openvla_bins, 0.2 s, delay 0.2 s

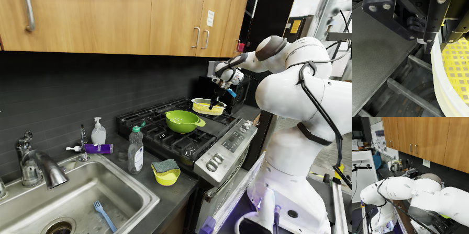R 252 -69 1246, -41 84 36, 4 -38 92, 11. Camera 687, 11 -91 -39

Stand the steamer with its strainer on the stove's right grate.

128 128 128 128 129 128 12
